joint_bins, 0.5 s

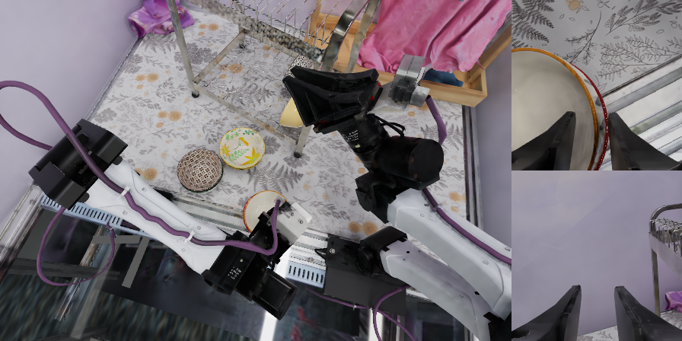R joints 41 53 22 69 -21 26, 170 -47 386, 30 76 58, 95 -28 -13, 24. L joints -107 110 71 -38 -59 -70, 15 -88 93, 80 -38 -46, -45 -89 -6, 23. Camera -135 -64 705, 39 11 -91, 26 -96 0

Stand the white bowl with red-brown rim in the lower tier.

128 128 128 128 128 128 67 129 130 131 125 129 128 0
